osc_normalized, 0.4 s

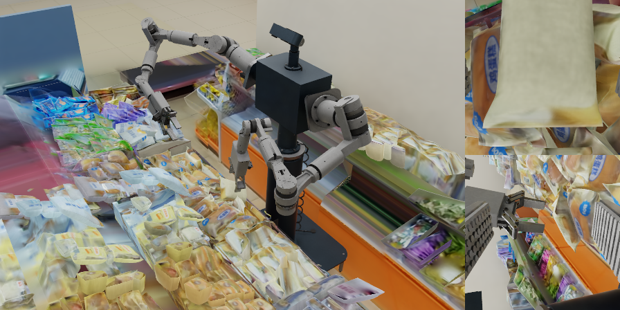R 388 -193 258, -1 94 -35, 12 -35 -93, 61. L 287 86 141, -7 -31 -95, 32 89 -32, 81. Camera 1116 1302 1274, -46 -68 -56, -83 56 0

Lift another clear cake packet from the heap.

[0.000, 0.000, 0.000, 0.000, 0.000, 0.000, -0.57, -0.017, 0.007, -0.095, 0.017, 0.006, -0.001, -1.00]
